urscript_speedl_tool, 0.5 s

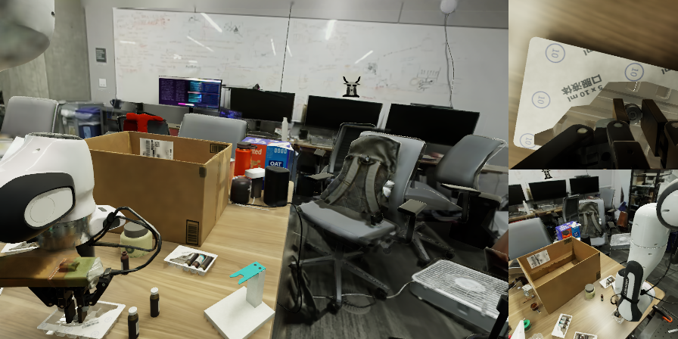R -303 426 390, -1 100 0, -99 -1 -14, 13. Camera 449, 2 27 96, 100 -9 0

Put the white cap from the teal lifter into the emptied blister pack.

speedl(in_tool([-0.001, 0.000, 0.000, 0.00, 0.00, 0.00]), a=5)
rq_move(255)
